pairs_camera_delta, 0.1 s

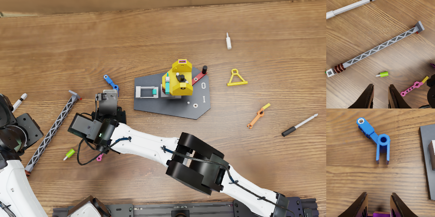R -167 0 907, -4 -45 89, 100 -3 2, 25. L -339 58 670, -23 -5 97, 82 -55 16, 17. Camera 900, -4 -33 -94

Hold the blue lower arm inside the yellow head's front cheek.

R: position x=+0 y=-16 z=-11 rotation rx=+3.2 ry=-0.3 rz=+2.5 grip=+1 | L: position x=+1 y=+1 z=+3 rotation rx=+0.0 ry=+0.2 rz=+0.3 grip=-1
